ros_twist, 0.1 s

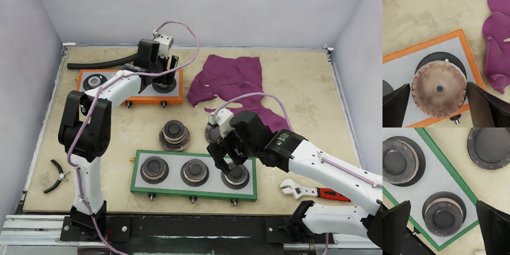R 197 -84 140, 41 47 -78, 75 -67 0, 87. L 521 127 116, 74 -25 -62, -32 -95 0, 72. Camera -175 32 962, 49 -1 -87, 1 -100 1

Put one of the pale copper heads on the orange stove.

right_twist: {linear: {x: 0.000, y: 0.000, z: 0.000}, angular: {x: 0.00, y: 0.00, z: 0.00}}
right_gripper: {position: 0.088}
left_twist: {linear: {x: 0.000, y: 0.000, z: 0.000}, angular: {x: 0.00, y: 0.02, z: 0.00}}
left_gripper: {position: 0.056}
